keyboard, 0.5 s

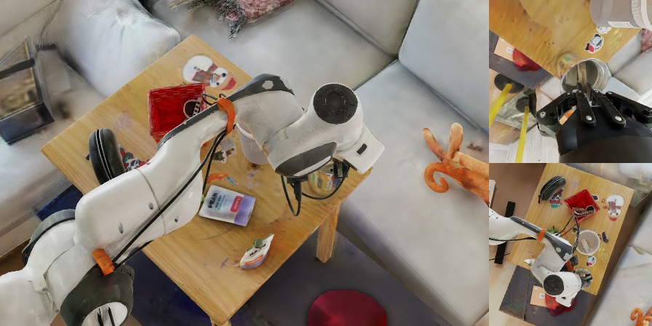R 194 1063 651, 16 94 29, -6 -29 96, 15. Camera 1180, 0 86 51, 100 0 0

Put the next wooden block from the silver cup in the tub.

> a1 r47 s1 x15
